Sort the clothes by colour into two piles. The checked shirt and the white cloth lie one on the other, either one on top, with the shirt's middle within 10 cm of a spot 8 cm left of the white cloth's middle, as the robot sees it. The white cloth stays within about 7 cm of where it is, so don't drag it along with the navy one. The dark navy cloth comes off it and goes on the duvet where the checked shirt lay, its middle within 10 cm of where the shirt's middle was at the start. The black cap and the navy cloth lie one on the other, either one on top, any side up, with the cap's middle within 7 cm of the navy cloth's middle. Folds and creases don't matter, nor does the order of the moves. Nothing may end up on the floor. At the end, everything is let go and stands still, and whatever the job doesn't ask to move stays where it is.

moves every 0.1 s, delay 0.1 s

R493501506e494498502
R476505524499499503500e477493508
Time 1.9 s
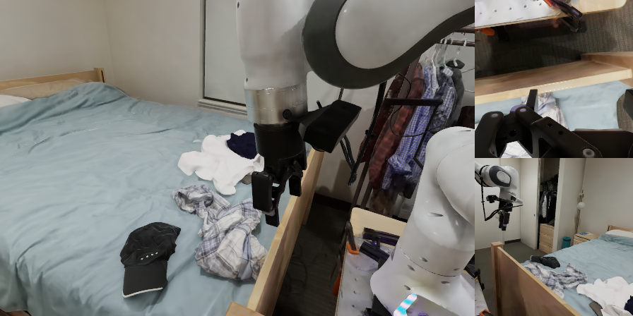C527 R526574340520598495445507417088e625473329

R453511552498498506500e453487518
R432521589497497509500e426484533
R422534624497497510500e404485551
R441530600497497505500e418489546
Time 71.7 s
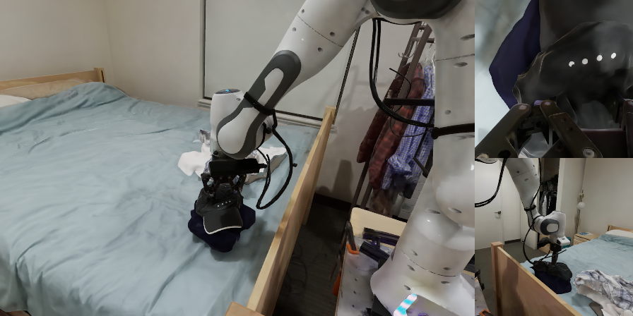C527 R495626417500600501404500474053e569481371

R500435500
R501431500
R501431499
R501433500
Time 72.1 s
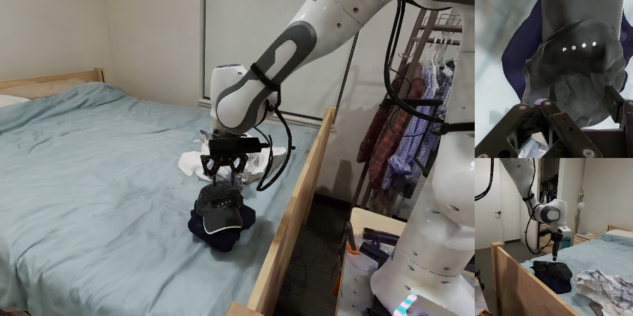C527 R495609417500600501403500474053e577476364

R500435500
R500455501
R499475501
R499492502
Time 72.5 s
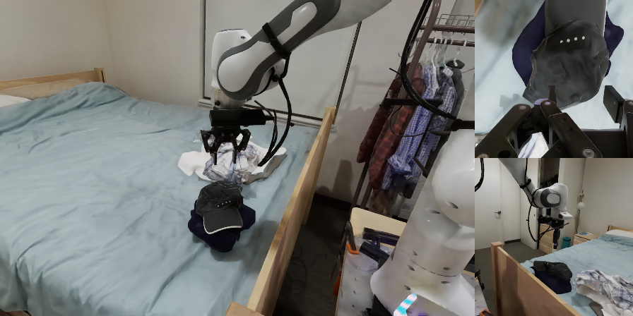C527 R496590416499600501403499474053e585472357

R498501502
R498503502
R498503503
R497503503
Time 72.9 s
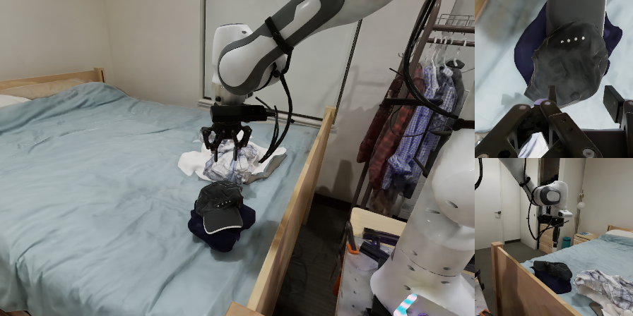C527 R496590416500600501404500474053e586471357

R496502503
R496501503
R496500502
R498499501
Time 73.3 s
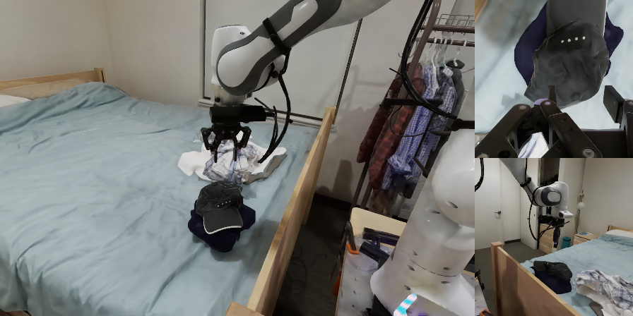C527 R495590417500600500404500474053e585472357

hold
hold
hold
hold
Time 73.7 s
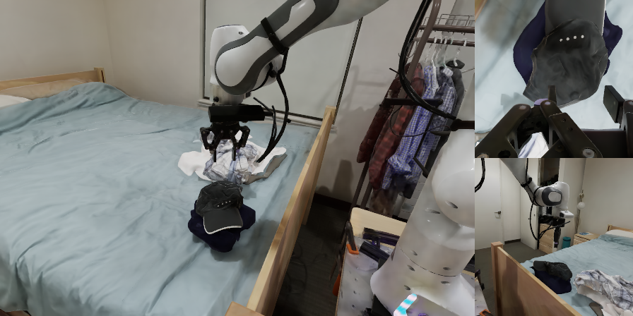C527 R495590417500600500404500474053e584472358

hold
hold
hold
hold
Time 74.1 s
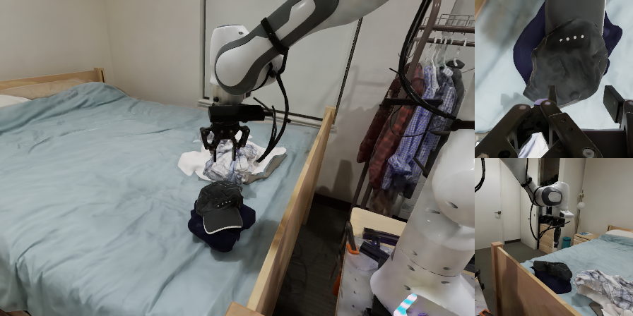C527 R495590417500600500404500474053e584472358

hold
hold
hold
hold
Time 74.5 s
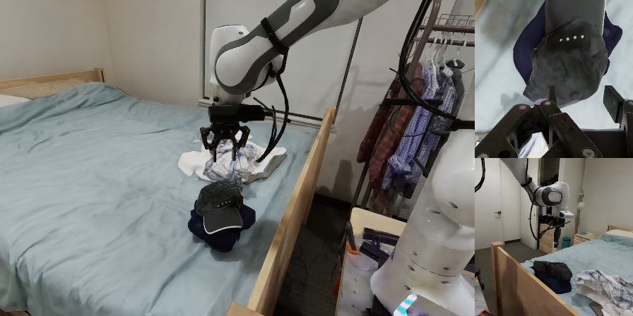C527 R495590417500600500404500474053e584472358

hold
hold
hold
hold
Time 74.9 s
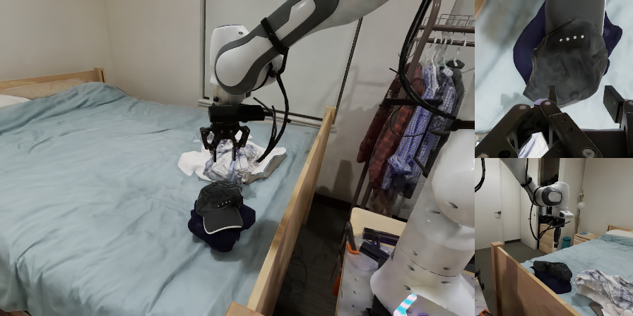C527 R495590417500600500404500474053e584472358

done
